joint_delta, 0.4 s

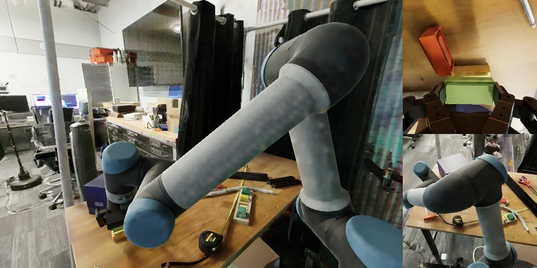R joints -308 -110 -109 -38 68 240, 544 334 62, 43 -7 -90, 18 98 1, 60. Camera 16 471 461, 73 -64 -24, -66 -75 -1

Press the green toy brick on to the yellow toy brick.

R496499502508508464460
